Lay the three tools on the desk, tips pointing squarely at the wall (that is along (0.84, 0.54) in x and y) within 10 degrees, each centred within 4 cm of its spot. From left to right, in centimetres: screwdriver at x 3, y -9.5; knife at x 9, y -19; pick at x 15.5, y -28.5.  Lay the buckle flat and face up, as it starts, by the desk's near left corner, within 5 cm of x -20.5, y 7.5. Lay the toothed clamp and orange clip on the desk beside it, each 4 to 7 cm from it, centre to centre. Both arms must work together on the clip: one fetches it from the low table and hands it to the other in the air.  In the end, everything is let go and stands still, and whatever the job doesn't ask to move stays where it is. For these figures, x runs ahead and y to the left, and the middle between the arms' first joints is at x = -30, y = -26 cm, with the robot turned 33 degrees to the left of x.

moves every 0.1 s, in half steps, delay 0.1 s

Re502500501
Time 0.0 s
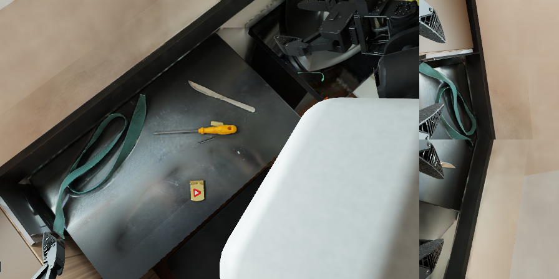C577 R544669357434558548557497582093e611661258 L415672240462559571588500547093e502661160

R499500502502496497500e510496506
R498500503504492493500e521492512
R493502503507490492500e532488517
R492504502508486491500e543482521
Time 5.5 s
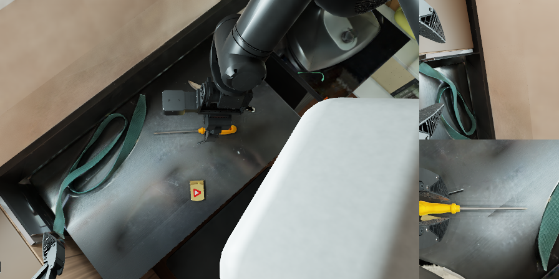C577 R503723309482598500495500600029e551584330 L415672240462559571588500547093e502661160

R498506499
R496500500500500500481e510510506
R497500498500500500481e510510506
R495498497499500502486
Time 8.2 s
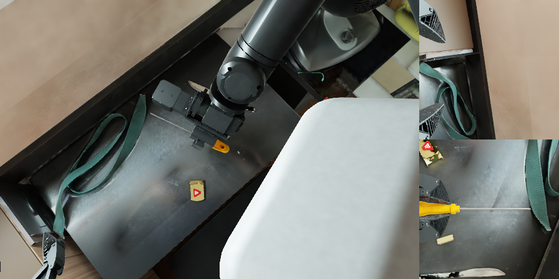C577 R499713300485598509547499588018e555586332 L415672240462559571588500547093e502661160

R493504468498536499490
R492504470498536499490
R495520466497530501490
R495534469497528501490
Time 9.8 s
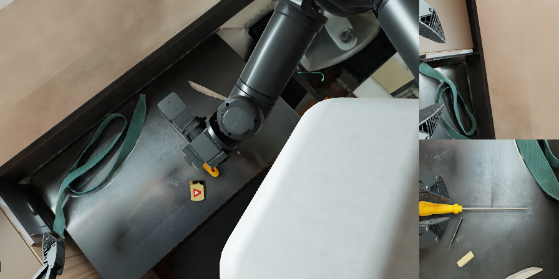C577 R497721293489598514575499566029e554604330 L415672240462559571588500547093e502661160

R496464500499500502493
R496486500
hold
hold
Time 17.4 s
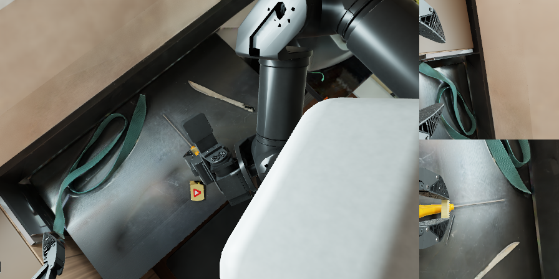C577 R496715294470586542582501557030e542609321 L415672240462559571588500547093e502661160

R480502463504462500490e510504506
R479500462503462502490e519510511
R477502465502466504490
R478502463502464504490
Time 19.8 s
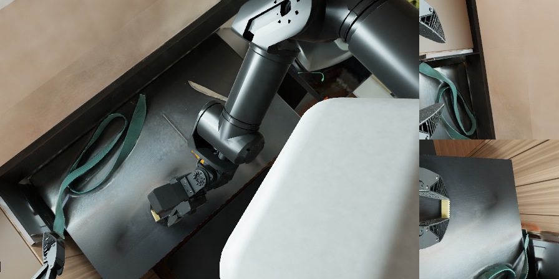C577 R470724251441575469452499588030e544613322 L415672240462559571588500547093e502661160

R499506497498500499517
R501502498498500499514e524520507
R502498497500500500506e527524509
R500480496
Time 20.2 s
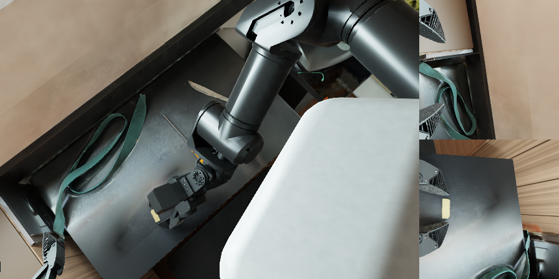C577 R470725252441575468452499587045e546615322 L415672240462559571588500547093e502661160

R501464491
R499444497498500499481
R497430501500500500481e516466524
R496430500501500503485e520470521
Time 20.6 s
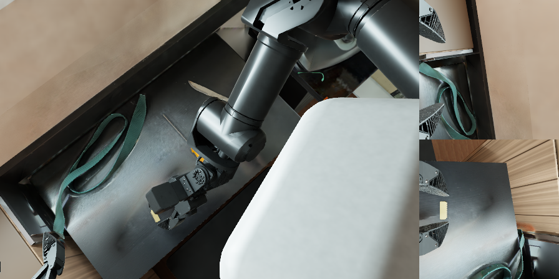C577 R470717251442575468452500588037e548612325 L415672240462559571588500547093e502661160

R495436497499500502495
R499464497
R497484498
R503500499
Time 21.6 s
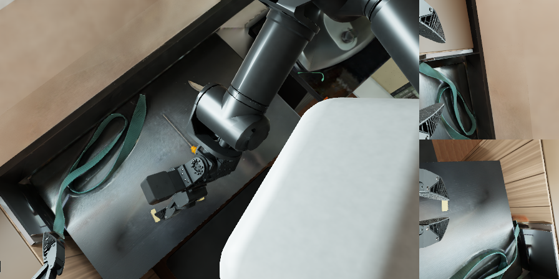C577 R472710260444578474459501591028e553606329 L415672240462559571588500547093e502661160

R576540723513556466500e572460536
R603528729511562462500e582456535
R622512713507564462500e587456529
R627498681501562468500e589460523
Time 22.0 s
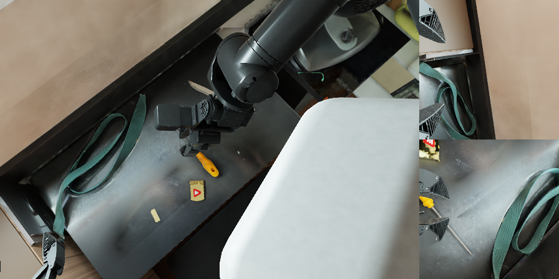C577 R490717302461592500498499600028e567598336 L415672240462559571588500547093e502661160

R623490644496556472500e584464515
R611486606493548477500e574472509
R582484570495538485500e556480503
R549488539496524491500e534488502
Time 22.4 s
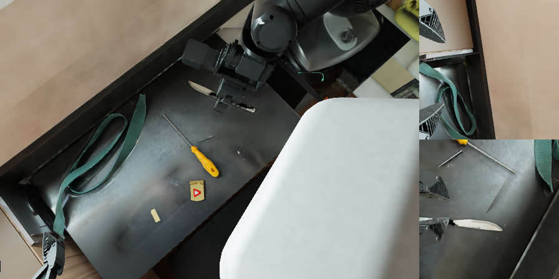C577 R513715328481598507535500594028e583592339 L415672240462559571588500547093e502661160

R520496514498508496500e513496501
R503500507
hold
hold
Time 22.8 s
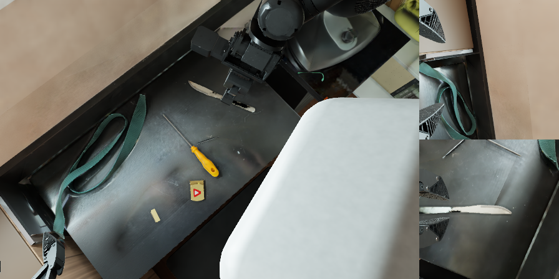C577 R518714332484598507541500591028e586591339 L415672240462559571588500547093e502661160

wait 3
R496510502
R491520504
R485538505
R484548504500502500500
R492544502
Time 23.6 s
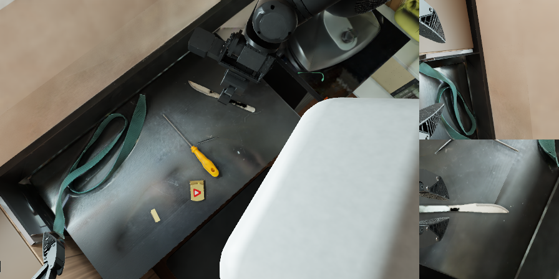C577 R516718333484598507541500591028e584593339 L415672240462559571588500547093e502661160

R498538496
R499522497
R503512495
R502506497500500500479
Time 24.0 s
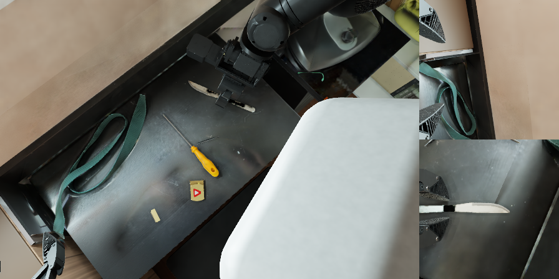C577 R514725333484598507542500591028e580597339 L415672240462559571588500547093e502661160

R502504497500500500479
R502502497501500498485
R502502497501498498495
R500502496
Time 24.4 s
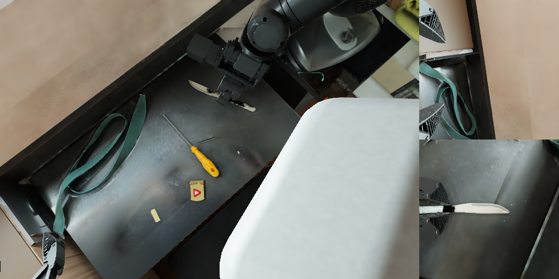C577 R514725334484598508542500591012e580597339 L415672240462559571588500547093e502661160

R502502497
R504486498
R504470498
R498450503
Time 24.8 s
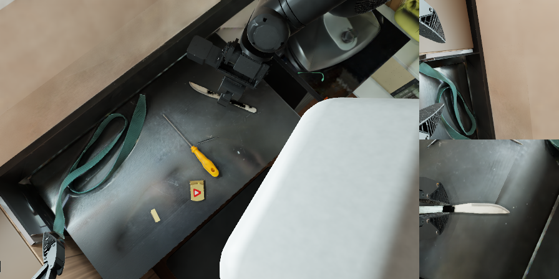C577 R515724332485599507541500591011e580596339 L415672240462559571588500547093e502661160

R494440506
R491458507
R491482507
R496494502
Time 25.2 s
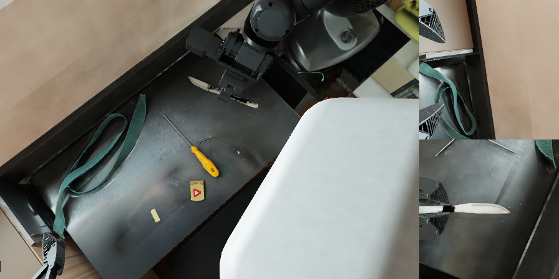C577 R515716333485599507541500591011e583592339 L415672240462559571588500547093e502661160

R496496502
R496496502
R498496503
R498498503
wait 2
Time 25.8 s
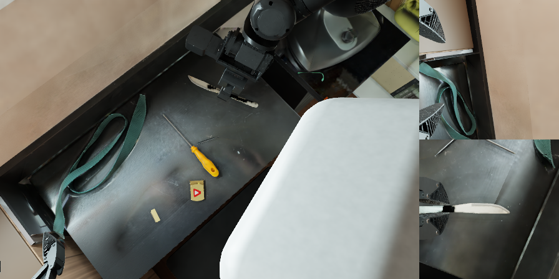C577 R515715333484598508542499591011e583592339 L415672240462559571588500547093e502661160

hold
R500500488500510500490
R500500477500520500490
R502502457497526501490
R503502448497530501490
R503502444497532501490
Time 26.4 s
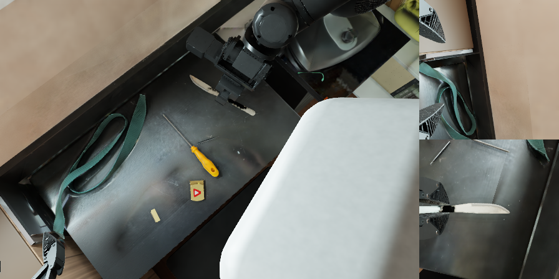C577 R514715329485598511555499583011e585594339 L415672240462559571588500547093e502661160

R503504444497532498490
R505518449497528498490
R502532454497524501490
R505544468498512499490
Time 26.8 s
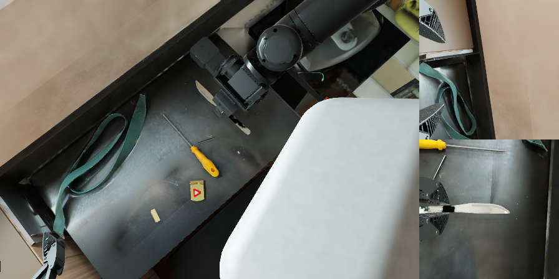C577 R514717320488598514573500568011e585599339 L415672240462559571588500547093e502661160

R506550483
R502538497
R505526499
R504512498500500500516
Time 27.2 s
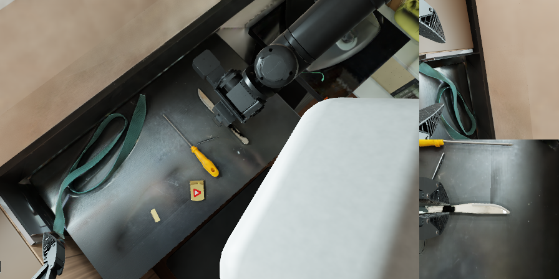C577 R514724317488598514575500566011e582604338 L415672240462559571588500547093e502661160

R503506499500500500516
R504502498498500499514
R504500498498500499506
R501484498
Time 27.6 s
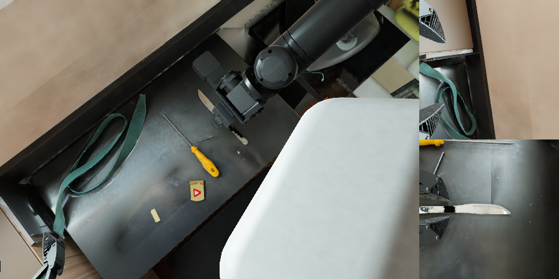C577 R514725317489598513575500566025e582605338 L415672240462559571588500547093e502661160

R500468500
R498454499500500500493
R499446502500500500493
R497466501501500503494
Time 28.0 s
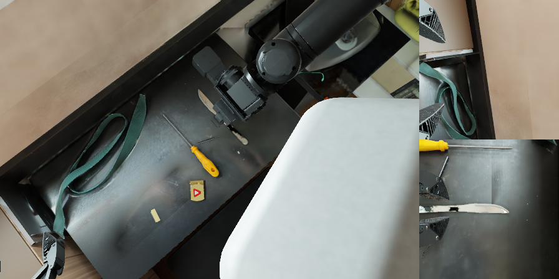C577 R515718317489599513575499566023e584602338 L415672240462559571588500547093e502661160

R497488501
hold
hold
hold
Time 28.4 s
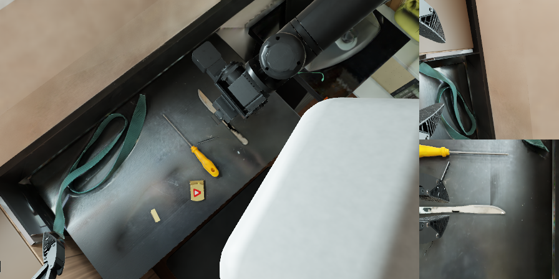C577 R514715317488598514575500566020e586600338 L415672240462559571588500547093e502661160

hold
R498500492498484499500
R494500487498470499500
R486498492502464501500
R486498492502464501500
R487498490501464498500
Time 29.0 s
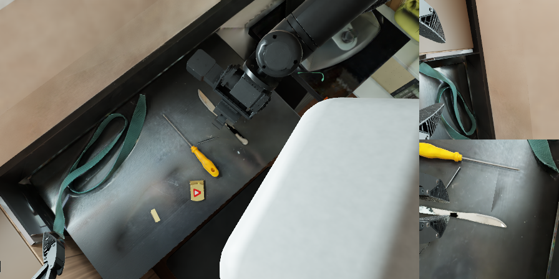C577 R513715315486598510562501578020e584598339 L415672240462559571588500547093e502661160

R486498492503464499500
R485496491502464501500
R488498488500464500500
R487498490502464501500
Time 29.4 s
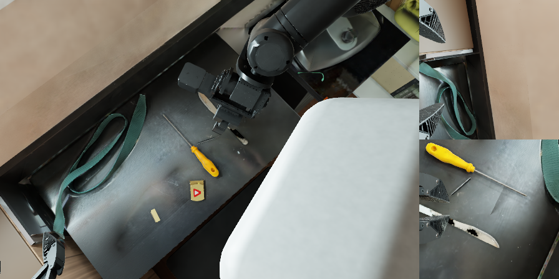C577 R511715311484599506536501593020e578595338 L415672240462559571588500547093e502661160

R487498490502464501500
R488498488500464500500
R486496492502464501500
R487496490503464499500
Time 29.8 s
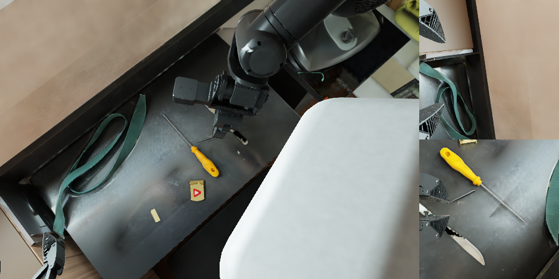C577 R509715308483598501514501599020e573592338 L415672240462559571588500547093e502661160

R488498488501464498500
R491498495500480500500
R494498499502482501500
R494500494502478501500
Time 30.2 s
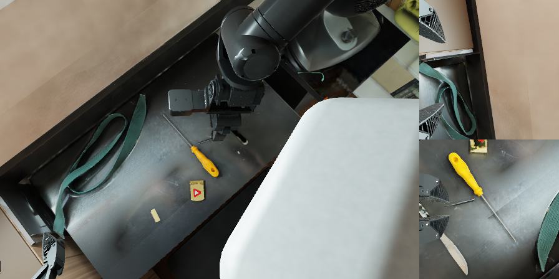C577 R507714306483598498490500599020e568590337 L415672240462559571588500547093e502661160

R492498490500478500500
R495498490500478500500
R492498493501476498500
R493498491501476498500
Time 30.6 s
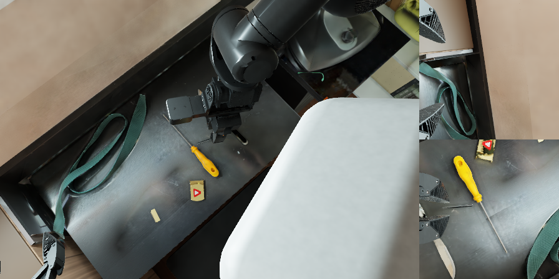C577 R506714304482598495476500597020e565588336 L415672240462559571588500547093e502661160

R492498498502486501500
hold
hold
hold
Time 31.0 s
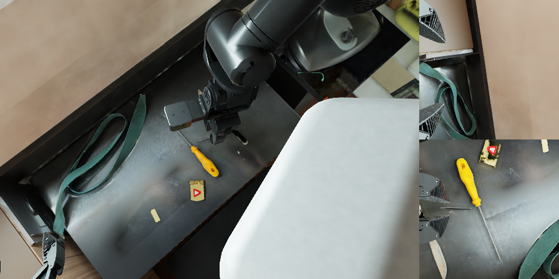C577 R505714303483598494466500594020e563587335 L415672240462559571588500547093e502661160

hold
R495510497
R490520494
R485538493
R484550492
R493548496
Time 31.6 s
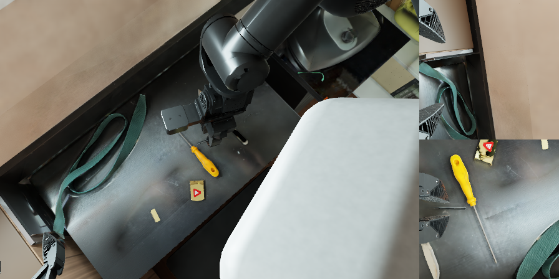C577 R503719302483598494466499594020e560590334 L415672240462559571588500547093e502661160

R501538498
R502522501
R501512498
R500506500500502500481
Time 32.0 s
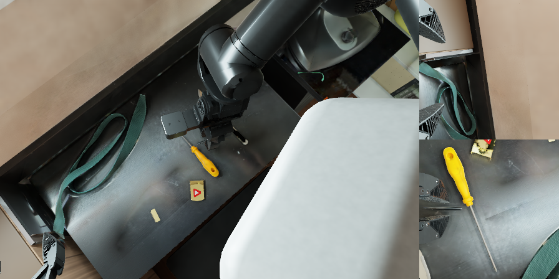C577 R502725302483598494466500594020e557595333 L415672240462559571588500547093e502661160

R500504500500502500481
R500502500500500500488
hold
hold
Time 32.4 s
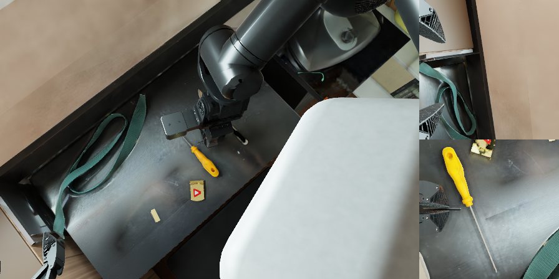C577 R502725301483598494466500594004e558595333 L415672240462559571588500547093e502661160

hold
R500486500
R500470500
R499448502
R493438503
R493458503
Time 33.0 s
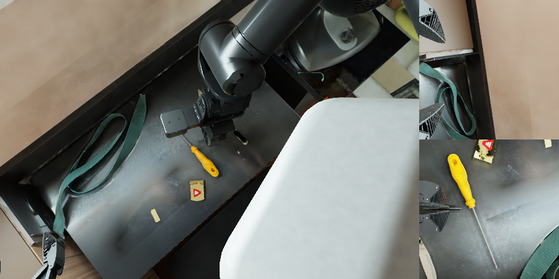C577 R503719301484599494466500594004e559592334 L415672240462559571588500547093e502661160

R495482501
R500496500
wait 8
R508500510500486500497
R518500520500470500497
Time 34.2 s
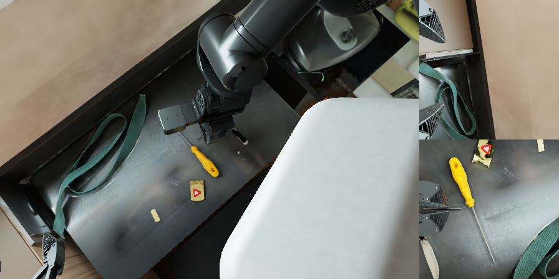C577 R502715302483598494464500593004e560588334 L415672240462559571588500547093e502661160

R526500527501464498497
R528500526501462498497
R526500527500462500497
R529502529501464498497
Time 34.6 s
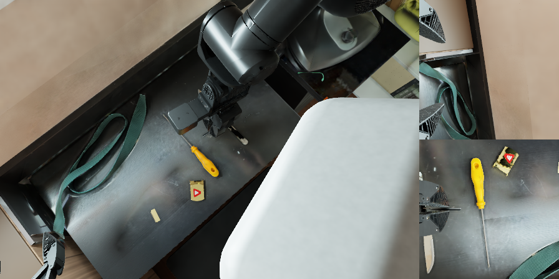C577 R506715305485598490444500583004e562585335 L415672240462559571588500547093e502661160

R530502527501464498497
R528502526501462498497
R529502529501464498497
R529502529501464498497
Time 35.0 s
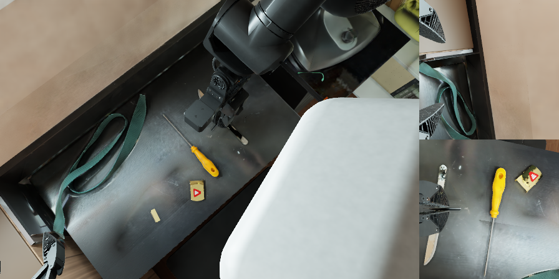C577 R511715311489598486421500561004e565581335 L415672240462559571588500547093e502661160

R528502531501464498497
R528502531501464498497
R529502534501464498497
R529502534501464498497
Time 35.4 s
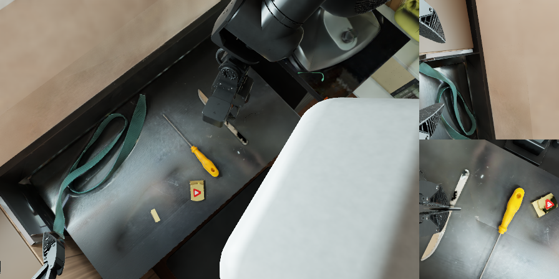C577 R516715315493598483407500537004e566578336 L415672240462559571588500547093e502661160

R528502535503464499497
R528502535503464499497
R529502534501464498497
R529502534501464498497
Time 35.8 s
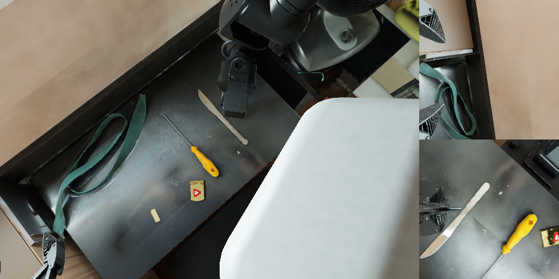C577 R520715320497598482401499514004e567577336 L415672240462559571588500547093e502661160

R526502534503462499497
R527502533503462499497
R527502533501464498497
R524502533501464498497
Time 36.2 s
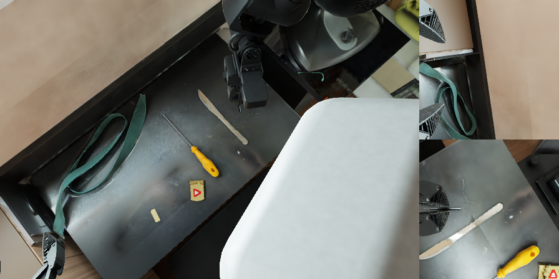C577 R526715326502598482402499483004e567577335 L415672240462559571588500547093e502661160

R524502533503462499497
R526504530501462498497
R527504528501464498497
R525504532503464499497
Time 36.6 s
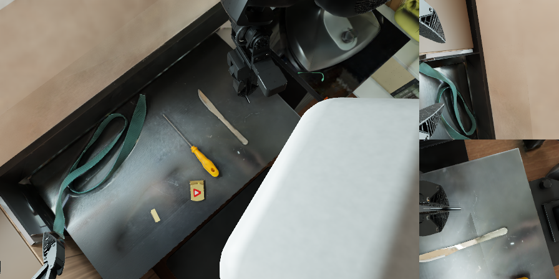C577 R530714331507598484410499456004e565577335 L415672240462559571588500547093e502661160

R527514528501462498497
R527524528501464498497
R520542517501478498497
R510552506501492498497
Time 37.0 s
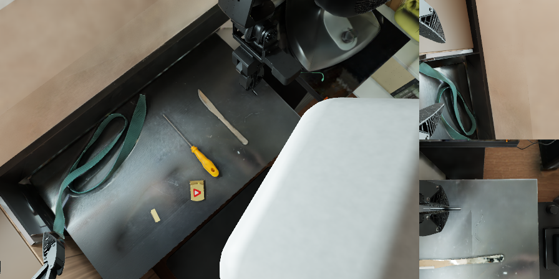C577 R534718337510599486424499435004e562580334 L415672240462559571588500547093e502661160

R507544500
R504528500
R502514501501500498516
R500506500501500498516
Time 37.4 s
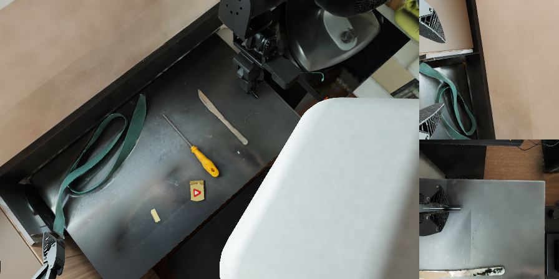C577 R535724337511599487425500434005e560585334 L415672240462559571588500547093e502661160

R500500500500500500513
R501498503500498500505
R502482501
R502468501
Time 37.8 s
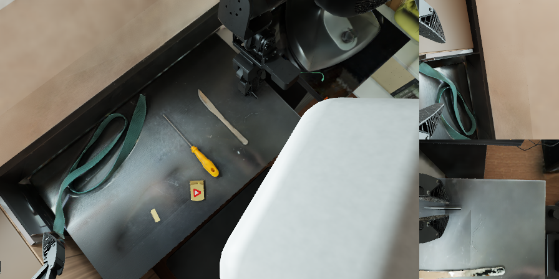C577 R535724337511599487425499434018e560584334 L415672240462559571588500547093e502661160

R502454504
R505448503
R502466504
R502488504
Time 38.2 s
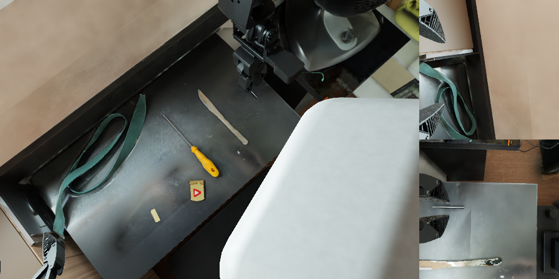C577 R534716337511599487425499434018e562578334 L415672240462559571588500547093e502661160

R506500501
R506502501
R506502501
R506502501
R504500500
hold
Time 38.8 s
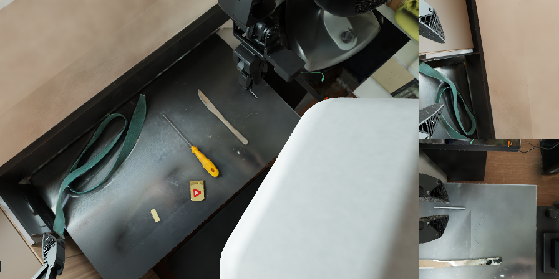C577 R535715337511599487425499434018e562577334 L415672240462559571588500547093e502661160

hold
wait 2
Le499498497
L497502498496502502500e495496490
L492504493492504505500e487490478
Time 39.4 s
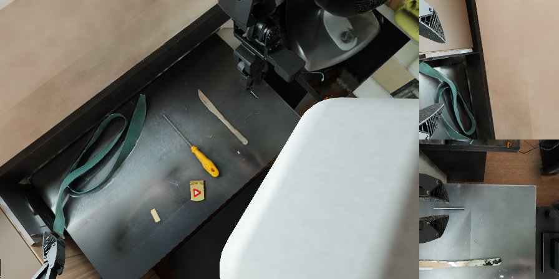C577 R535715337511599487425500434018e562577334 L415672240462559571588501547093e502660159

L492506493491508507500e481484465
L491508492489510510500e477478456
L487510487486510512500e471472448
L487510490484514511500e461464441
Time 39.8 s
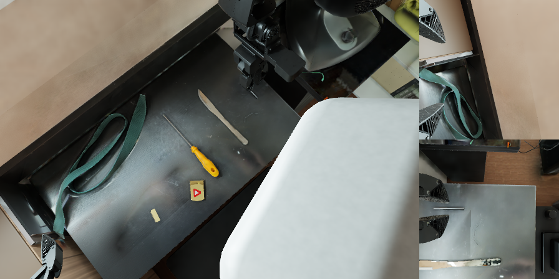C577 R535715337511599487425500434018e562577334 L414672239462561570590507543093e499658154

L488508493483516513500e451456438
L487508495483518513500e448446436
L494510499483520513500e442436437
L495508504483520513500e436428440
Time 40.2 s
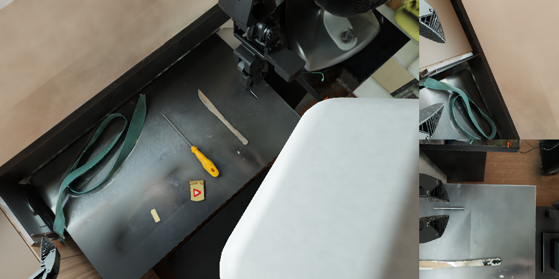C577 R535715337511599487425500434018e562577334 L412674239464565567593519531093e490650142

L503508511485522510500e430418446
L507508516488524509500e425410455
L514510520487522506500e420404466
L524514526488522504500e413402483
